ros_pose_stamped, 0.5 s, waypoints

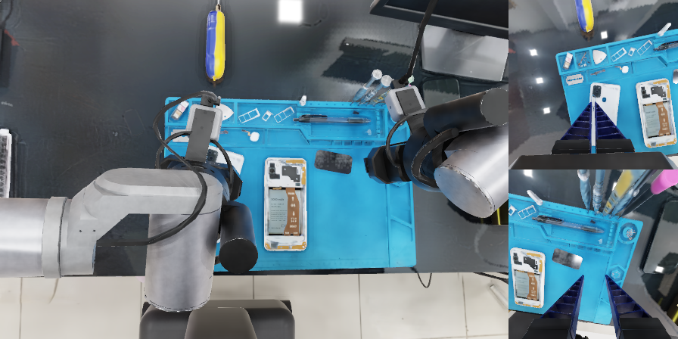R 383 -278 54, 15 3 -99, 22 -97 0, 41. L 371 25 49, 39 -5 -92, -15 -99 -1, 7. Camera 301 11 693, 10 -11 -99, 1 -99 11
right_pose: {position: {x: 0.3827, y: -0.2782, z: 0.0541}, orientation: {x: -0.991, y: -0.112, z: -0.076, w: 0.008}}
right_gripper: {position: 0.0414}
left_pose: {position: {x: 0.3711, y: 0.0246, z: 0.0490}, orientation: {x: 0.977, y: -0.075, z: 0.198, w: 0.012}}
left_gripper: {position: 0.0074}

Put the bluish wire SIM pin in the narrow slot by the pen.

right_pose: {position: {x: 0.3826, y: -0.2781, z: 0.0541}, orientation: {x: -0.991, y: -0.112, z: -0.076, w: 0.008}}
right_gripper: {position: 0.0424}
left_pose: {position: {x: 0.4029, y: -0.0472, z: 0.0471}, orientation: {x: 0.910, y: -0.346, z: 0.212, w: 0.083}}
left_gripper: {position: 0.0051}
